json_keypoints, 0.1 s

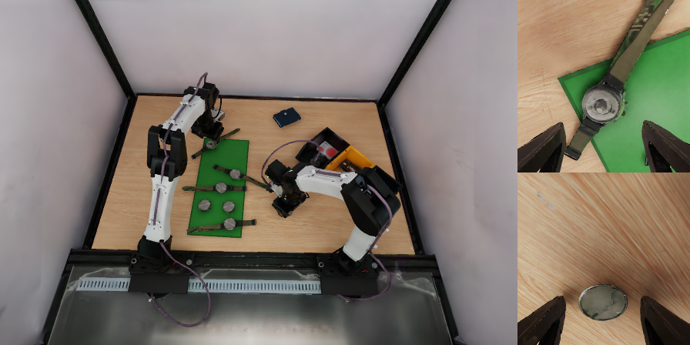R 198 -110 18, 0 0 -100, 70 -72 0, 58. L 474 189 59, 6 -3 -100, -38 -93 0, 60. Camera -203 19 972, 50 -2 -87, 1 -100 3
{"right": {"points": [197.6, -110.0, 138.2, 171.0, -82.0, 18.1, 225.1, -138.1, 18.3]}, "left": {"points": [466.3, 192.4, 178.6, 459.1, 151.9, 59.0, 489.1, 225.6, 58.7]}}

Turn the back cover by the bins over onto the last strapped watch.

{"right": {"points": [193.6, -113.2, 131.2, 166.0, -86.4, 11.1, 220.0, -142.4, 11.4]}, "left": {"points": [465.8, 191.8, 176.0, 458.0, 152.0, 56.2, 488.1, 226.0, 56.3]}}
